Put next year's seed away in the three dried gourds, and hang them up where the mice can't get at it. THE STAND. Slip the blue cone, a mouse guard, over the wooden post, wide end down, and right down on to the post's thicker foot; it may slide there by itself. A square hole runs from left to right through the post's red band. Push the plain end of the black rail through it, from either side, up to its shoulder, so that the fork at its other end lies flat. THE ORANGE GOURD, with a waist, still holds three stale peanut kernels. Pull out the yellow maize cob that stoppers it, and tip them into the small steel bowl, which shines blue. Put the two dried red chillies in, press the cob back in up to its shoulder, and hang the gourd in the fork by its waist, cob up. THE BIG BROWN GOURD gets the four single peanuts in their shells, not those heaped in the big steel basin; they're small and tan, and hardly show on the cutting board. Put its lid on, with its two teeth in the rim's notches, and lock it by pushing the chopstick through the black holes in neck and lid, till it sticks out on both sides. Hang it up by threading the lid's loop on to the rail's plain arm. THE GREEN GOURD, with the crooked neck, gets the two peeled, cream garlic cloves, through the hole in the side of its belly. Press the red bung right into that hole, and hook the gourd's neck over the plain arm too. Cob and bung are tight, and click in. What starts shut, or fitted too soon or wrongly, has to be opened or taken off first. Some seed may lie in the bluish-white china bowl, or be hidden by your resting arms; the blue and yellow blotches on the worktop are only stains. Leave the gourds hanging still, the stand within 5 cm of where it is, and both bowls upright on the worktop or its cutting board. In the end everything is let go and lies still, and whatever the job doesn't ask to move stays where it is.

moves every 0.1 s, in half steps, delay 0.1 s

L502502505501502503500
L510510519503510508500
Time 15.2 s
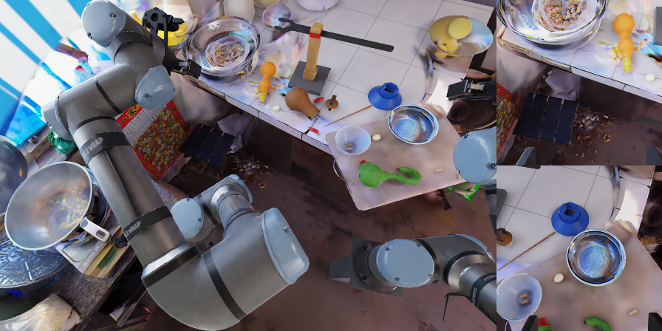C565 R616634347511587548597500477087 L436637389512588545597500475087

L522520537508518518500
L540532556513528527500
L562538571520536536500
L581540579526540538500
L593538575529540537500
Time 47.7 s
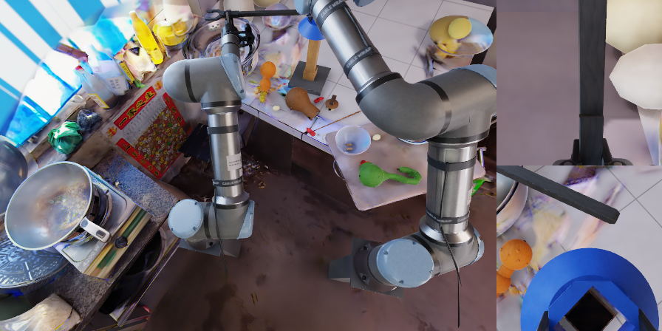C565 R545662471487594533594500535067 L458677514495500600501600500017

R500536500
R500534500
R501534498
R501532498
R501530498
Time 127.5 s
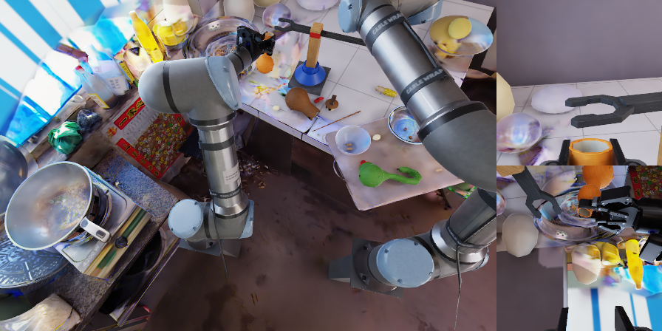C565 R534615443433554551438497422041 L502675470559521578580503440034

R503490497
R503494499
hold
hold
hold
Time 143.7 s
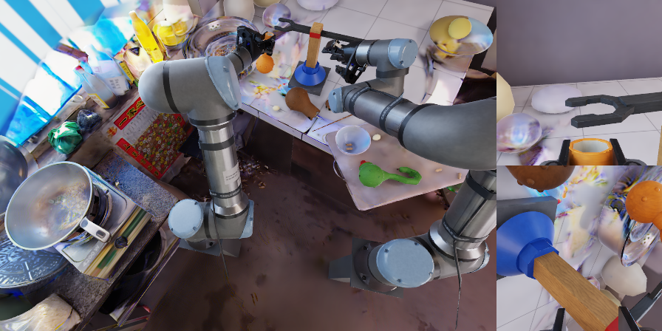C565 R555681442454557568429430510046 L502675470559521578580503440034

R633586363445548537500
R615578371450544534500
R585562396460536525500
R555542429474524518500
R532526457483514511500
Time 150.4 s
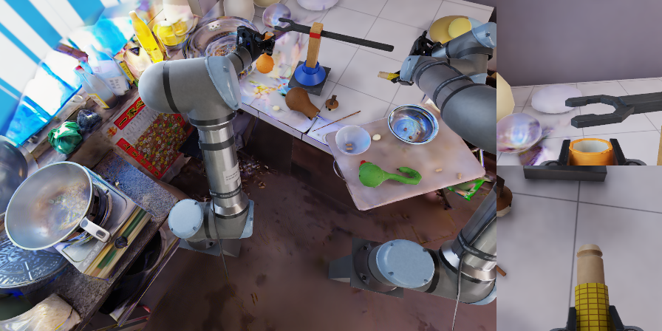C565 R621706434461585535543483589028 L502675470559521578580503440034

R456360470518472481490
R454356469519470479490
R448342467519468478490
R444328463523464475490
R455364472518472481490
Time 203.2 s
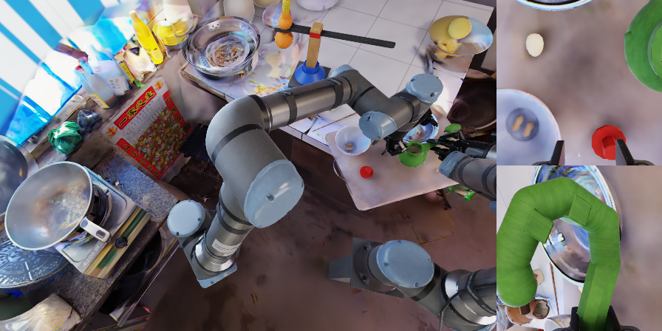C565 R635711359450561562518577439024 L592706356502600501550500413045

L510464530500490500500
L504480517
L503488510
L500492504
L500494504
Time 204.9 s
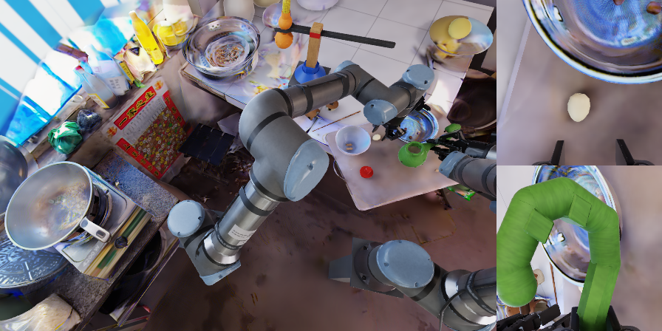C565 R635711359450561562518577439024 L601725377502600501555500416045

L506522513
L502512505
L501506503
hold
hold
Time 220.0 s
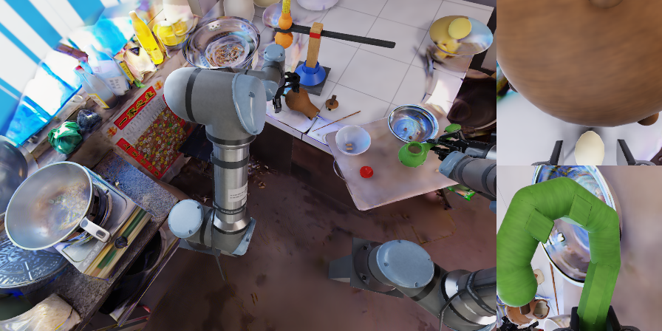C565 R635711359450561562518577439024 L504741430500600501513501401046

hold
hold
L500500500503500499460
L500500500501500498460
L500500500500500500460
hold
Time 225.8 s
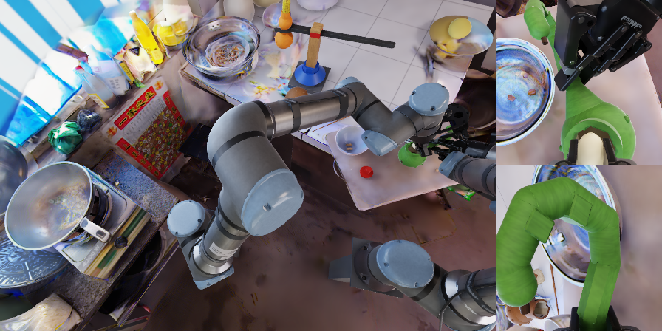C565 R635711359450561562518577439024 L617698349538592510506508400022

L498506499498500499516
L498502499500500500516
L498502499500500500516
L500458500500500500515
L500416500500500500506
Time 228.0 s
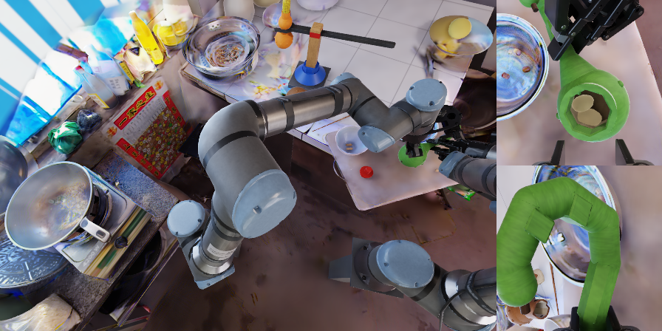C565 R635711359450561562518577439024 L601706347523597504496505400044

L350628467490520537500
L400582476492514525500
L429556483495510518500
L459532490496506509500
L478516496498502506500
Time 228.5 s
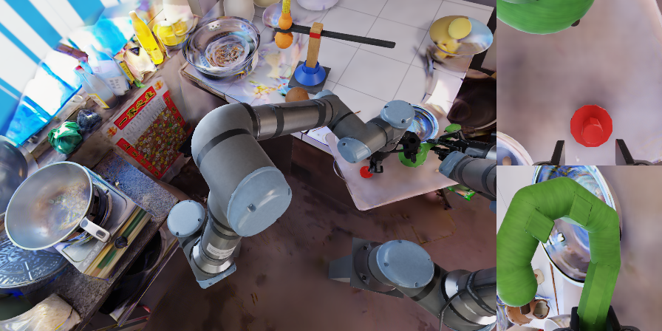C565 R635711359450561562518577439024 L585720343509600499488501401044

L488508498
L494504500
L496502499
hold
hold
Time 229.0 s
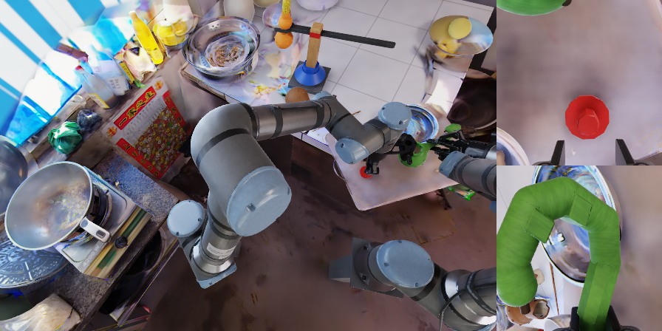C565 R635711359450561562518577439024 L582722343508600499487499401044

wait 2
L508510501
L515520499
L522530500
L526536499
L524542499
L520546499
L515544499
L511540498
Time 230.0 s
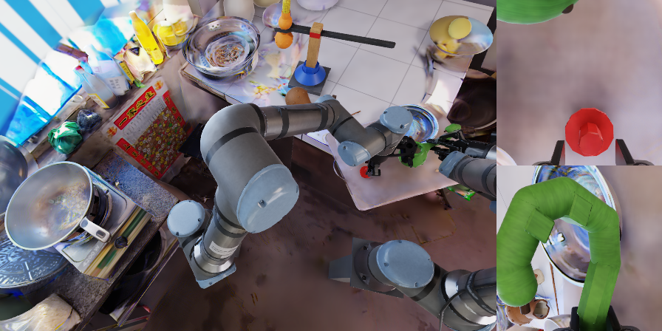C565 R635711359450561562518577439024 L585727343508600499487500401044

L507534498
L505524498
L503518499
L501510498
L501508498
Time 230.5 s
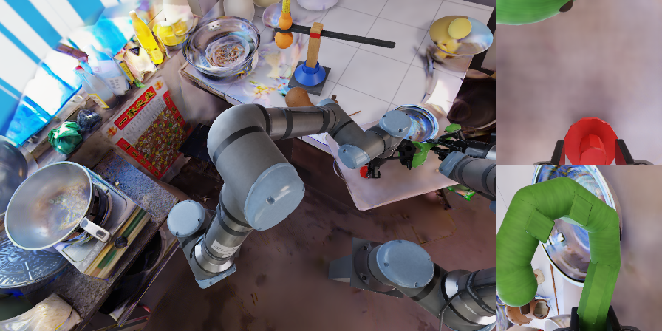C565 R635711359450561562518577439024 L586731343508600499487500401044

L501506498500502500460
L501504498500502500460
L501502498500502500460
hold
L500500500500500500472
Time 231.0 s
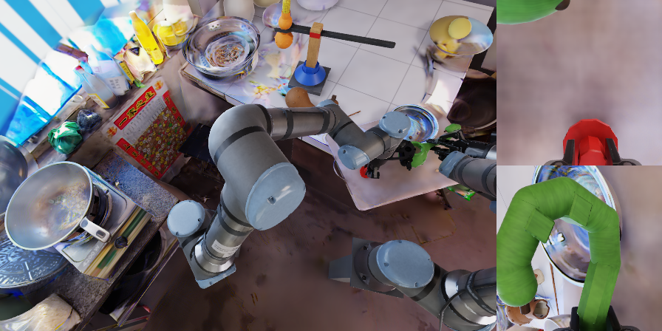C565 R635711359450561562518577439024 L587732343508600499487500401025

L500500500500500500479
L502452501499494497479
L504404501498490495479
L512356502494476489490
L521324506489466483490
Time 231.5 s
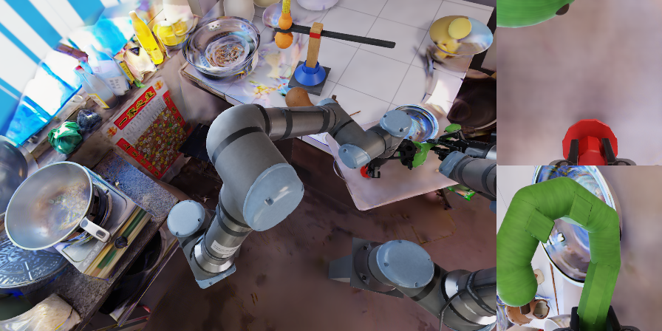C565 R635711359450561562518577439024 L587726342509600498489499401022

L519356507491468486490
L542358512489466485490
L564362518489464483490
L591358527489462483490
L610352532488460482490
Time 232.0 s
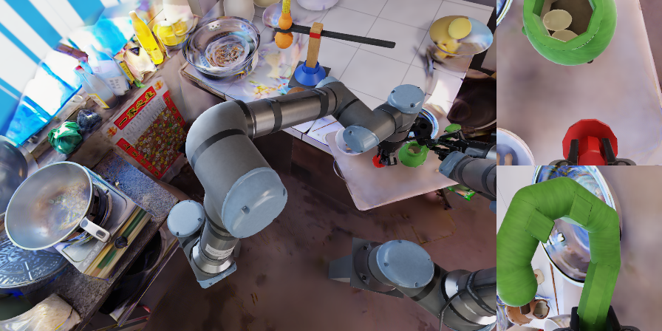C565 R635711359450561562518577439024 L592706344516599495505494400022

L589386526491470486490
L585398524490472487490
L581406523492476488490
L562430518495482492490
L544450513496486494490
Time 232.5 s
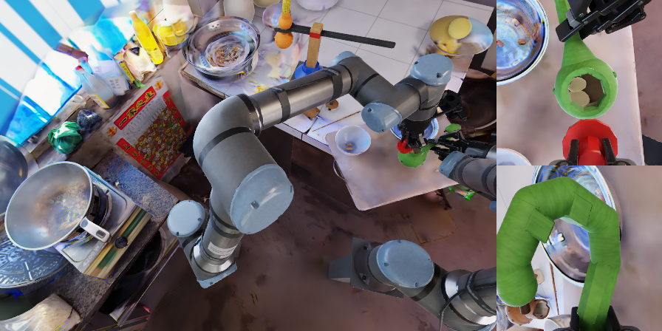C565 R635711359450561562518577439024 L606689348525597494520489403022

L526472506497492497490
L514484503
L506492500
L502494501
hold
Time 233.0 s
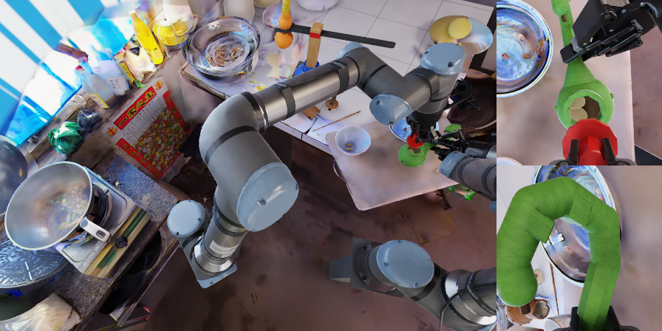C565 R635711359450561562518577439024 L610684349527596493524487404022

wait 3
L507510503
L523530507
L532540510
L529536509
L522526504
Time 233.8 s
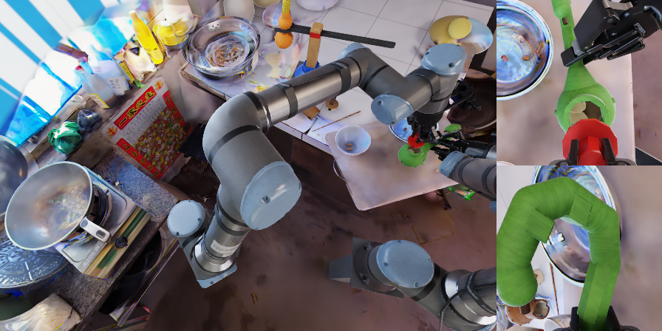C565 R635711359450561562518577439024 L612686349527596493524486404021

L514516503
L508510501
L504506501
hold
hold
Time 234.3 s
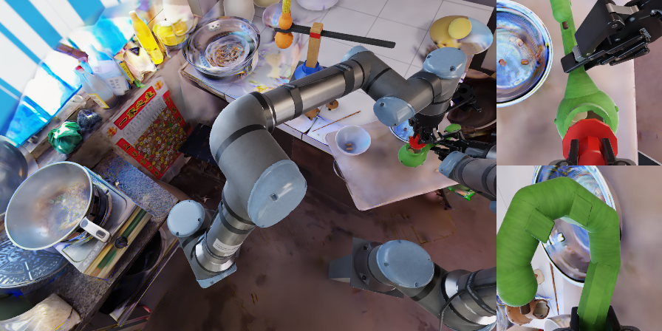C565 R635711359450561562518577439024 L614689350527596493524486404021

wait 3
L501506498
L501514496
L503520497
L503524497
L505526498
L505524498
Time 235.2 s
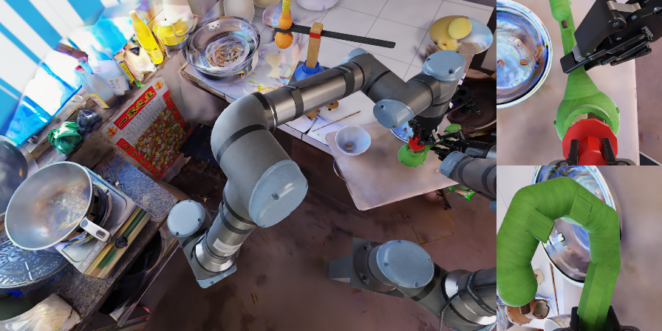C565 R635711359450561562518577439024 L615691350527596493524487404021

L505524498
L503522497
L503520499
L503518499
L503516499
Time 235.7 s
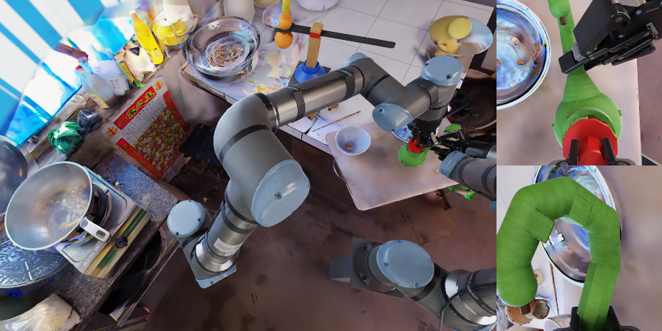C565 R635711359450561562518577439024 L615694349527596493524487404021

L503514499
L503512499
L501512498
L501512498
L501512498
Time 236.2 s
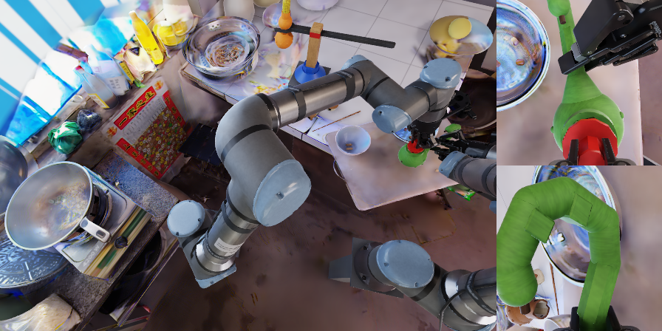C565 R635711359450561562518577439024 L616695349527596493524487404021

L501512498
L501512498
L501512498
L501512498
L501512498
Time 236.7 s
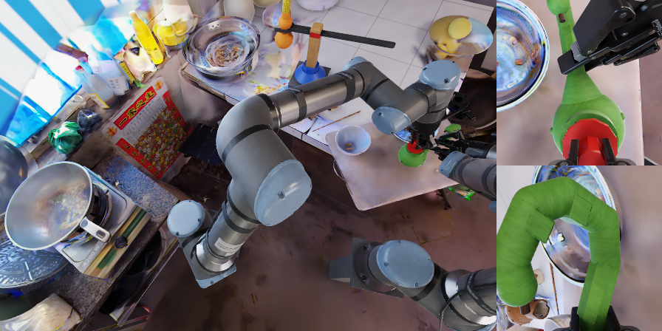C565 R635711359450561562518577439024 L616697349527596493524487404021

L501512498
L501512498
L499510497
L499508497
L499506497
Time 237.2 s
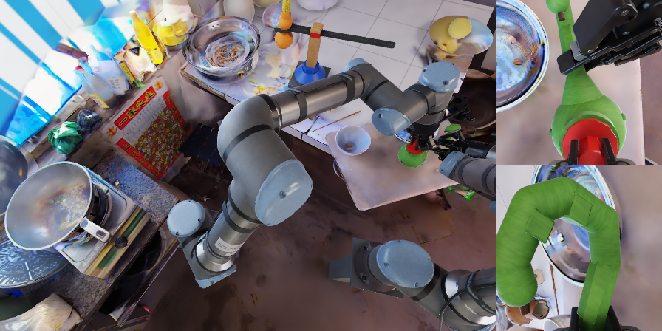C565 R635711359450561562518577439024 L616698349527596494524487404021

L499506497
L498506499
L498506499
L498506499
L498506499
L498504499
L498504499499500502523
L498504499499500502523
L498504499499500502523
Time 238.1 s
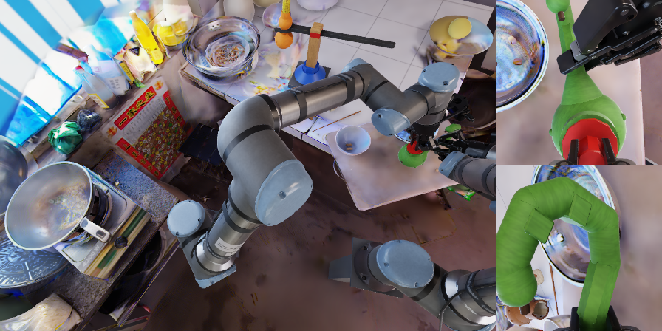C565 R635711359450561561518577439024 L616698349527596494524487404021

L498504499499500502523
L491466501500500500513
L481430504
L481418504500500500531
L483414506501500498531
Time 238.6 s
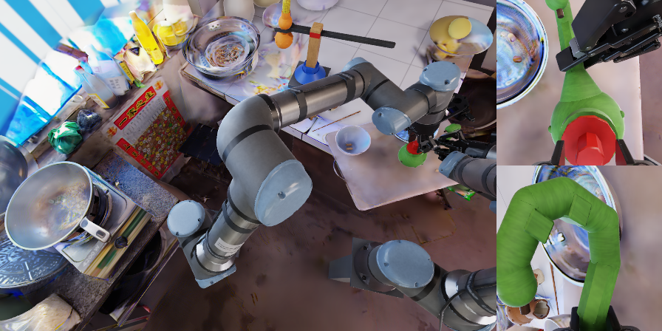C565 R635711359450561562518577439024 L615695349526596493524487404044

L490436505501500498531
L494458504501500498531
L497474503500500500515
L497484501
L499490502
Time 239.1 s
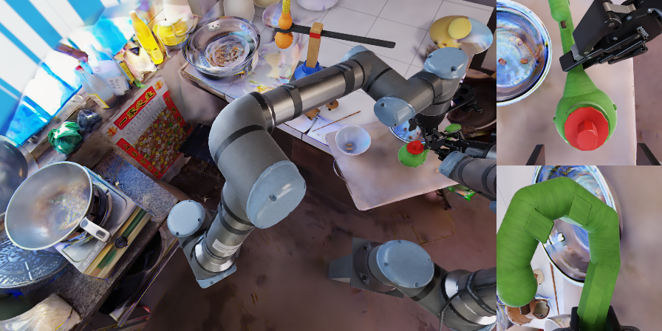C565 R635711359450561562518577439024 L614688349526596493524487404075

L499492502
L499496502
hold
hold
hold
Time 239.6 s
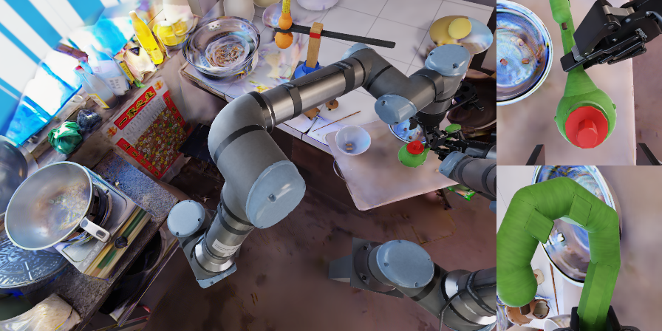C565 R635711359450561562518577439024 L614686350526596493524487404075

hold
L499504504
L496512516505504498500
L491522535510508495500
L482534557517516494500
L472548583524522492500
L459560606531528493500
L445570625537534493500
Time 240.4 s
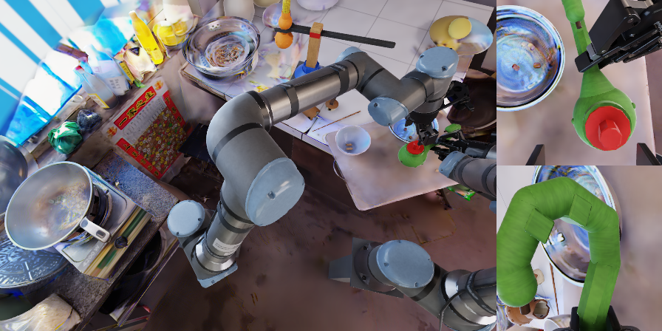C565 R635711359450561562518577439024 L612690356529596498518492402075

L429576640545538494500
L414582651551542496500
L396584657556544500500
L378584659561546504500
L362582657563548509500
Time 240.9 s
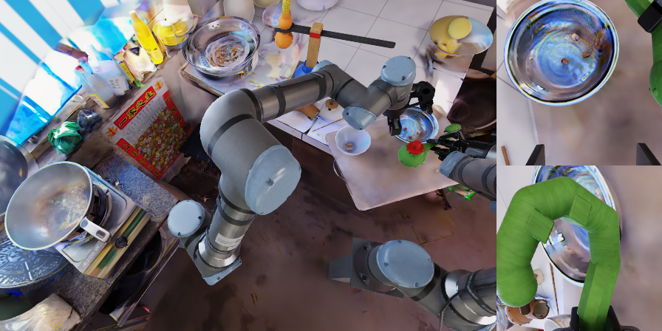C565 R635711359450561562518577439024 L601702377533593514498515401075

L345578650565548515500
L332570641566546519500
L320564627566544523500
L313554612565542527500
L308546597563538531500
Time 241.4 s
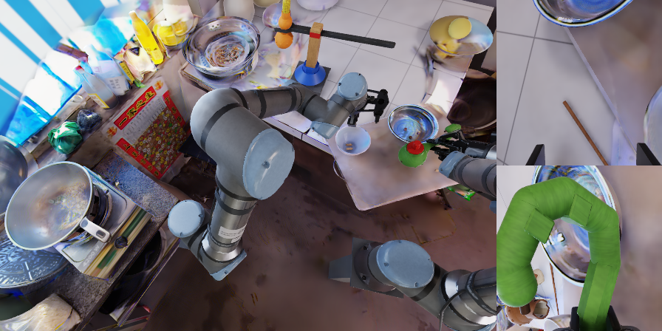C565 R635711359450561562518577439024 L578713400533587537473546415075

L308536580560536534500
L315528563556532537500
L322520549552528537500
L334512534546522537500
L351506524540518535500
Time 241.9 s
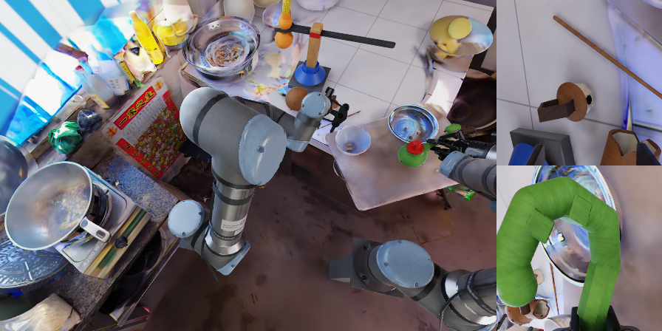C565 R635711359450561562518577439024 L550719412527578557450562440075

L372502515533514532500
L398500510525512525500
L425500505518508520500
L452500503510506513500
L472500500506502507500
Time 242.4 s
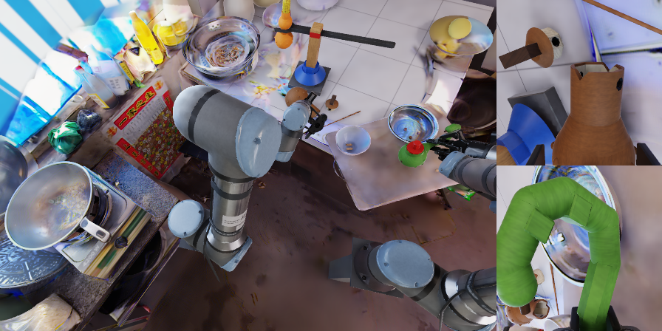C565 R635711359450561562518577439024 L531719414520571567436562455075

L486500499
L494500500
hold
hold
hold
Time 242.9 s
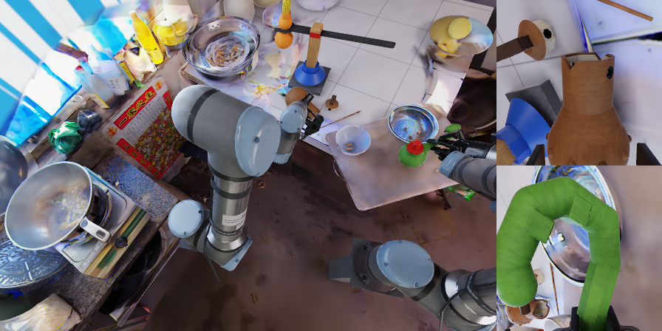C565 R635711359450561562518577439024 L530719414520570568435561456075

R502496516503496497490
R505484560511482487490
R503468626522462472490
R492448698534440457490
R471428761545420445490
R470440720540434453490
R443428746546426449490
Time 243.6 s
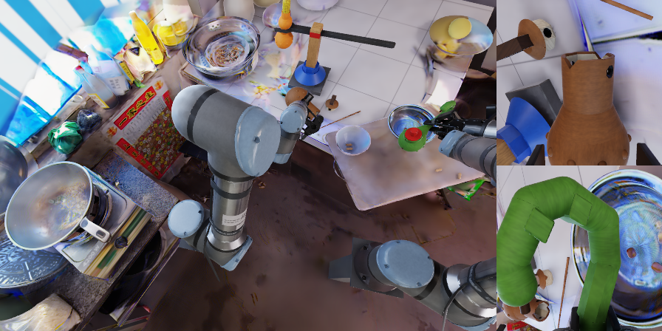C565 R635706379446561558542579456024 L530719414520570568435561456075

R413420756550422449490
R423436704539438459490
R405432706542434458490
R400436684540440462490
R409446651534450468490
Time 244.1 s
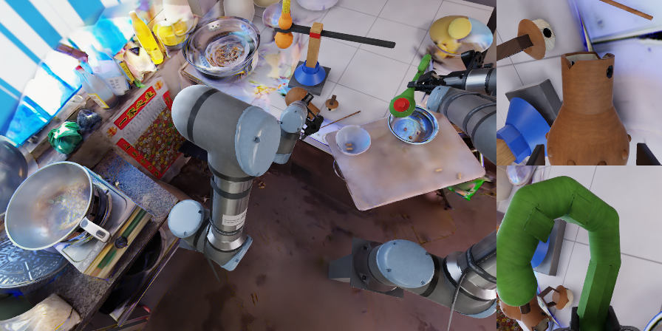C565 R624695414441562552570571494024 L530719414520570568435561456075

R432462609526464478490
R455478566516478487490
R475490536507488494490
R489496517503494497490
R495500509
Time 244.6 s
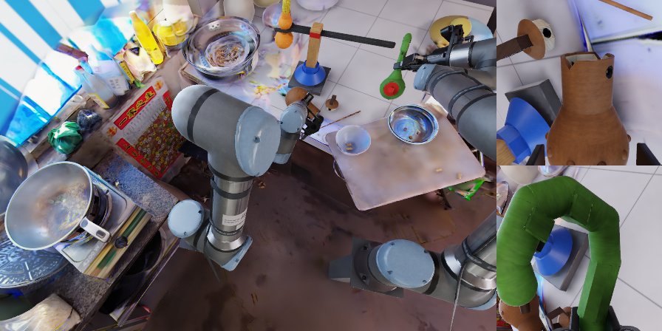C565 R615689430439563549577562517024 L530719414520570568435561456075

R499502504
hold
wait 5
R489498500499500497490
R478496502
R467496507
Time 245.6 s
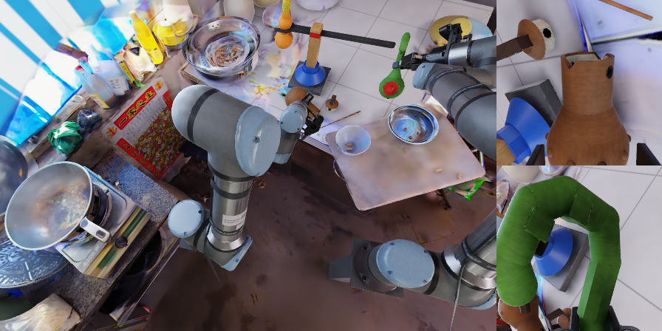C565 R614689430439563548577561517024 L530719414520570568435561456075

R460494510
R456494515
R455496517
R454496519
R454498519
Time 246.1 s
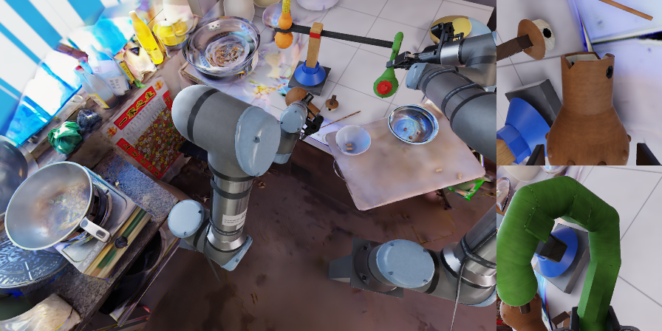C565 R609689432440564548578561517024 L530719414520570568435561456075

R453500521
R454502519
R454502519
R454502519
R453502521
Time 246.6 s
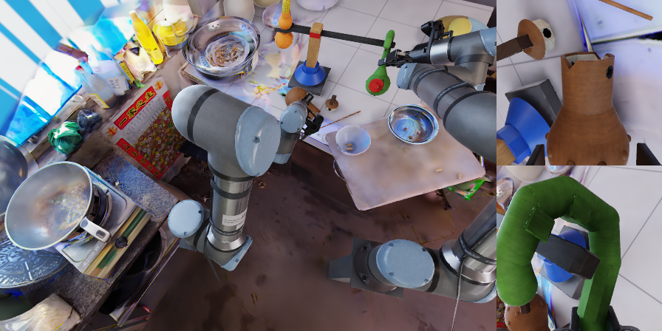C565 R602689435440564548578561517024 L530719414520570568435561456075

R453502521
R453502521
R453500521
R453500521
R455500521
